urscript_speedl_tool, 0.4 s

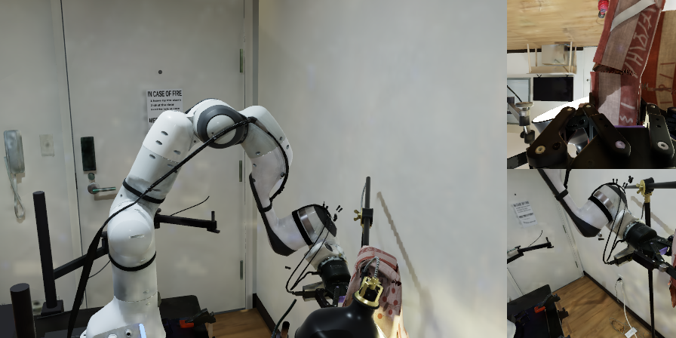R 238 669 1067, 15 34 -93, 99 0 16, 54. Camera 850, 0 26 96, 100 0 0

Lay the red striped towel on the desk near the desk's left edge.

speedl(in_tool([-0.064, -0.112, -0.075, 0.02, 0.20, -0.44]), a=5)
rq_move(216)
